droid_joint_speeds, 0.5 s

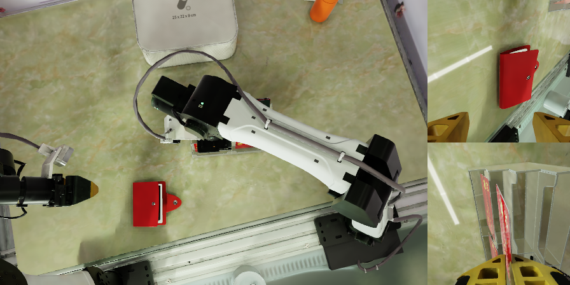R joints 48 120 108 -78 4 -32, 278 -15 127, 4 -5 -100, 98 -17 5, 1. L joints 22 105 62 -79 36 46, 222 293 86, -15 -70 -70, -13 -68 72, 50. Camera 144 17 808, 16 -4 -99, -23 -97 0

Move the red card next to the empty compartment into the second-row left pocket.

[0.00, 0.00, -0.02, 0.01, 0.00, 0.00, 1.00, 0.00, 0.00, 0.00, 0.00, 0.00, 0.00, 0.46]
